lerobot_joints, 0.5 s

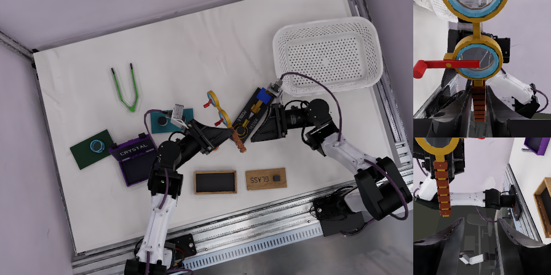R joints 15 95 39 53 -68 82, 278 -52 202, 12 99 -4, 8 -5 -100, 35. L joints -24 84 49 21 40 -79, 311 22 255, 42 -89 -15, 3 -15 99, 15. Camera 219 108 1322, 8 -2 -100, -26 -97 0
{"right_j1.pos": 15.2, "right_j2.pos": 95.1, "right_j3.pos": 38.7, "right_j4.pos": 52.5, "right_j5.pos": -68.0, "right_j6.pos": 81.7, "right_grip.pos": 41, "left_j1.pos": -24.3, "left_j2.pos": 83.5, "left_j3.pos": 49.3, "left_j4.pos": 21.1, "left_j5.pos": 40.0, "left_j6.pos": -78.9, "left_grip.pos": 17}

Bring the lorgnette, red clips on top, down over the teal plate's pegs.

{"right_j1.pos": 24.0, "right_j2.pos": 83.4, "right_j3.pos": 39.0, "right_j4.pos": 25.7, "right_j5.pos": -47.8, "right_j6.pos": 48.5, "right_grip.pos": 42, "left_j1.pos": -26.2, "left_j2.pos": 85.2, "left_j3.pos": 70.8, "left_j4.pos": -30.2, "left_j5.pos": 24.0, "left_j6.pos": -67.7, "left_grip.pos": 0}
